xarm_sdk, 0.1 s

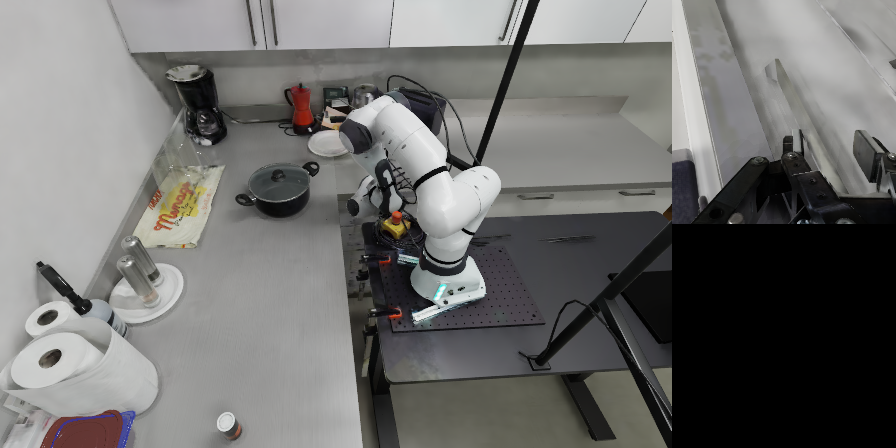R -35 -524 -79, -75 -49 -45, 37 26 -89, 40. Camera 347 608 983, -5 -70 -72, -100 7 0
arm.set_servo_cartesian([-35.4, -523.7, -78.5, -117.0, -0.8, 123.4])
arm.set_gripper_position(404)

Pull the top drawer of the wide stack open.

arm.set_servo_cartesian([-33.0, -500.5, -102.3, -120.3, -3.5, 116.7])
arm.set_gripper_position(403)
